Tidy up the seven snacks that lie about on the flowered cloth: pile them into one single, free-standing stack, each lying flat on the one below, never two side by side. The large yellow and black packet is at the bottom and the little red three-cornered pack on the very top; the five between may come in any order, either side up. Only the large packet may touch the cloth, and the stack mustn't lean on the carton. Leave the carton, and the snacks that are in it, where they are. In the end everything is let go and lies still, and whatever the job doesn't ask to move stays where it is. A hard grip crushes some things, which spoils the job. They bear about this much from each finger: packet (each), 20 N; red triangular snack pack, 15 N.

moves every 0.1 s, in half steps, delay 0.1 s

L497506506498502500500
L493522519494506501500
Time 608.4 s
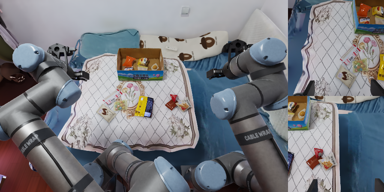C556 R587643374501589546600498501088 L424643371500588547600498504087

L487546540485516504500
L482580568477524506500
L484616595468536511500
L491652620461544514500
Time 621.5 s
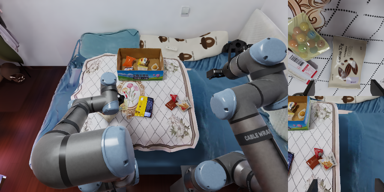C556 R587643374501589546600498501088 L440723382475596509458498409087

L492502488500508502500
L494502489500508502500
L493502491500508502500
L493502491498506502500
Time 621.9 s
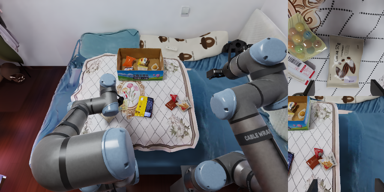C556 R587643374501589546600498501088 L439723381475596510455497411087

L493502491498506502500
L493502491498506502500
L493502491500506502500
L493502491500508502500
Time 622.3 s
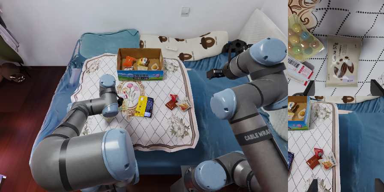C556 R587643374501589546600498501088 L438723381475596510452497412087

L493502491500508502500
L493502491500508502500
L493502491500506502500
L495502493
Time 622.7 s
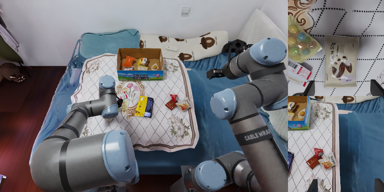C556 R587643374501589546600498501088 L438723380474596511450496414087

L497502495
L496502497
L498502498
hold
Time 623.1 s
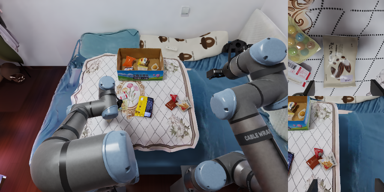C556 R587643374501589546600498501088 L437723379474596511449496414087

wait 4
L498510502
L495538507
L490572510502500500500
L486602510
L485614505504502503500
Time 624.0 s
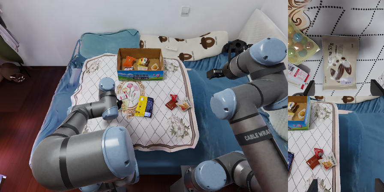C556 R587643374501589546600498501088 L436727380474596512448496414087

L487600502
L492572499
L494544497
L498524498
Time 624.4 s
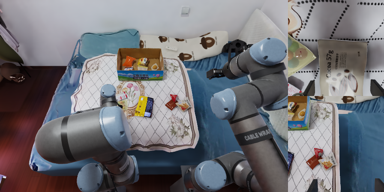C556 R587643374501589546600498501088 L435739380473595513448497415087

L498512498
L500506500
L500504500
hold
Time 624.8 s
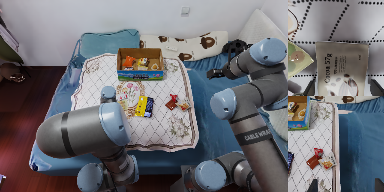C556 R587643374501589546600498501088 L435741380473595513448497415087

hold
L500500500500500500483
L500500500500500500483
L500500500500500500483
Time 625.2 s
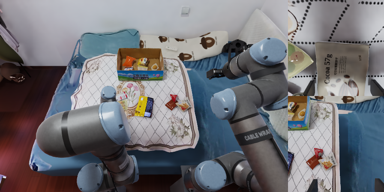C556 R587643374501589546600498501088 L435741380473595513448497415087

hold
L500500500500500500491
hold
hold
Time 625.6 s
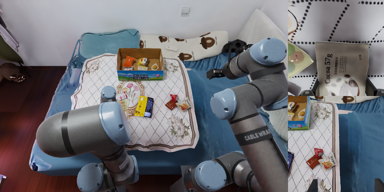C556 R587643374501589546600498501088 L435741380473595513448497415071

L500500500500500500506
L500500500500500500506
hold
hold
L500500500500500500496
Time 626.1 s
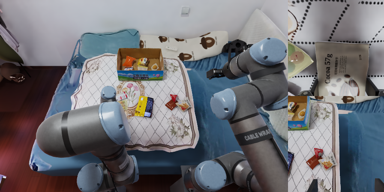C556 R587643374501589546600498501088 L435741380473595513448497415075

L502500500500500500494
L502500500500500500494
L500500500500500500494
hold
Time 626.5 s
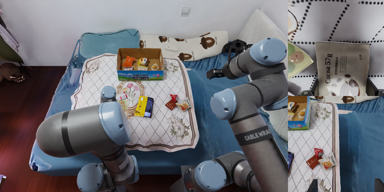C556 R587643374501589546600498501088 L435741380473595513448497415072

hold
hold
L500500500500500500506
L500500500500500500506
hold
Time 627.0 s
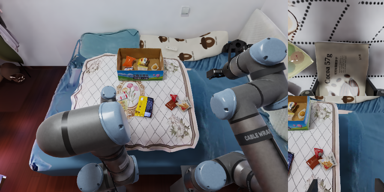C556 R587643374501589546600498501088 L435741380473595513448497415070

hold
L500500500500500500496
L500500500500500500493
L500500500500500500493
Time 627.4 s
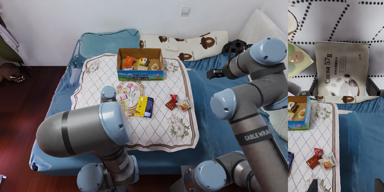C556 R587643374501589546600498501088 L435741380473595513448497415076

L500500500500500500493
hold
hold
hold
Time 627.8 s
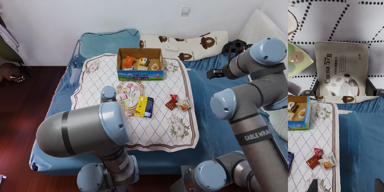C556 R587643374501589546600498501088 L435741380473595513448497415070

L502490498
L504480499
L514458500503484496500
L524438504505468495500
L545414510507454493500
L562396515508444491500
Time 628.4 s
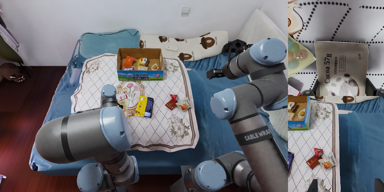C556 R587643374501589546600498501088 L437736380473596512455498411070

L579386522510438492500
L591382526510436492500
L574408521507450493500
L550436515505466497500
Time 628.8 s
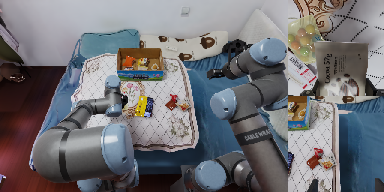C556 R587643374501589546600498501088 L445725382474596509475502403070

L529460507502482498500
L513478504502490500500
L508488503
L504492503
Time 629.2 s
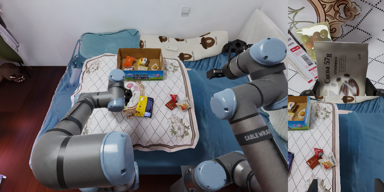C556 R587643374501589546600498501088 L449719383474596507486504401070

L502496502
hold
hold
hold
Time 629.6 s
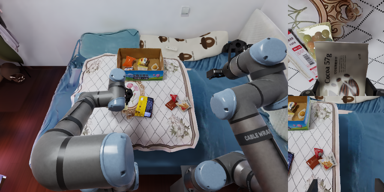C556 R587643374501589546600498501088 L450718384474596508487504401070

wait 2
L504502501500498498500
L508504503503492496500
L515506507505484495500
L523510510505476495500
L532512514507468493500
L539512519510462492500
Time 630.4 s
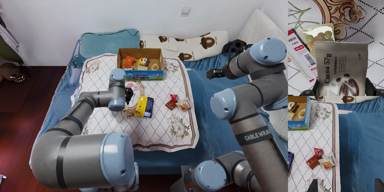C556 R587643374501589546600498501088 L451719384475596508493506400070

L547514522510454492500
L553516523512448490500
L558518526512444488500
L563520525512438488500
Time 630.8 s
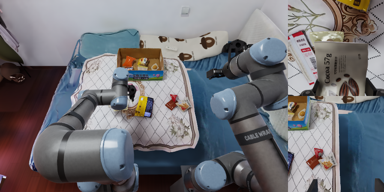C556 R587643374501589546600498501088 L456720387477597508511510401070

L567522526512434488500
L572524527512430488500
L575526525513428486500
L579528524511426486500
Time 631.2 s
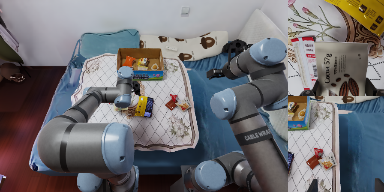C556 R587643374501589546600498501088 L464723390480598507537515408070

L581530522511424486500
L583530523510424488500
L584530519508422487500
L584532517508422487500
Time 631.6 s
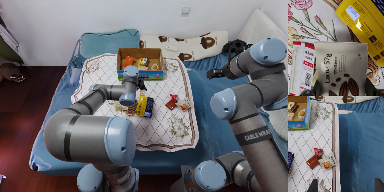C556 R587643374501589546600498501088 L473726393483598506564516425070

L585532515506424489500
L583532512506426489500
L581532510506428491500
L578532507506430491500
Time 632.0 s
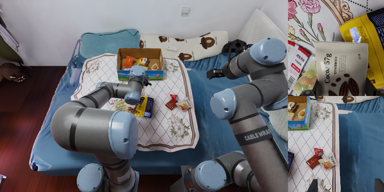C556 R587643374501589546600498501088 L483730395486599505585514450070

L574530507503434492500
L570528506503438492500
L566526503503444492500
L559524502501448494500
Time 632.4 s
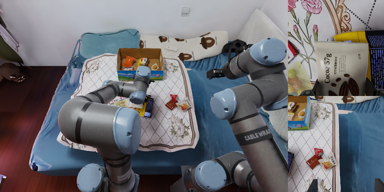C556 R587643374501589546600498501088 L492733396488599503596512475070

L553522501501456494500
L545520500501462496500
L535516498501470496500
L525512498500478498500
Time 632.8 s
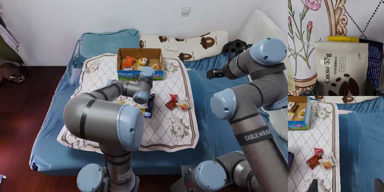C556 R587643374501589546600498501088 L498736396490599502599510494070

L516508499500486498500
L510506500500492500500
L506504499
L504504499
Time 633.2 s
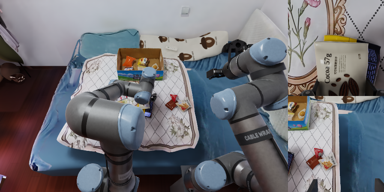C556 R587643374501589546600498501088 L500736396491600502600509501070

hold
hold
hold
L500508500
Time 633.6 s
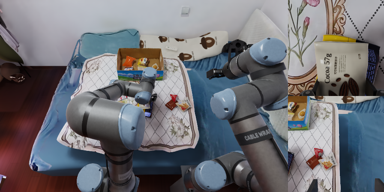C556 R587643374501589546600498501088 L501737396490600502600509502070

L500514500
L498516502
L498518502
L498516500
